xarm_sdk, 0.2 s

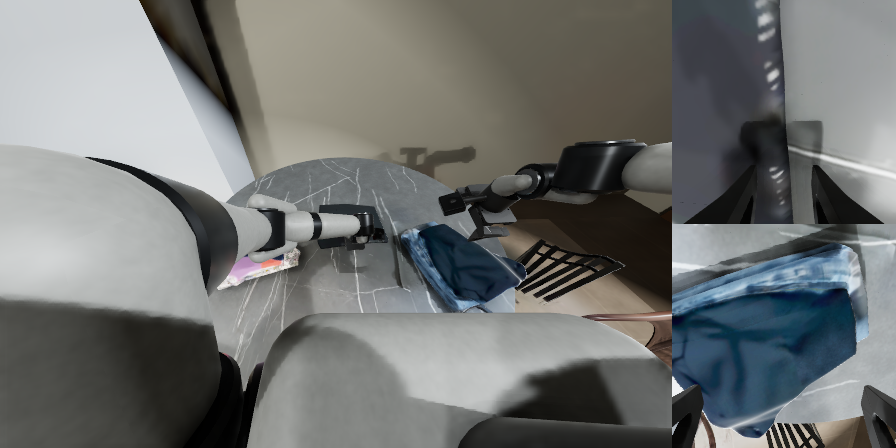R 403 -275 271, 25 1 -97, 97 6 25, 89. L 534 -2 21, 36 3 -93, -93 -7 -36, 30. Base. Camera 63 60 620, 69 0 -72, 0 -100 0
right.set_servo_cartesian([403.1, -274.8, 271.2, 165.5, 0.3, 93.3])
right.set_gripper_position(839)
left.set_servo_cartesian([534.1, -1.8, 21.3, -158.9, 0.2, -85.7])
left.set_gripper_position(279)
base.move(0.0, 0.0, 0.0)

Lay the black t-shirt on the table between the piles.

right.set_servo_cartesian([403.0, -274.8, 270.9, 165.5, 0.4, 93.3])
left.set_servo_cartesian([534.4, -1.2, 23.9, -158.7, 0.2, -85.6])
left.set_gripper_position(287)
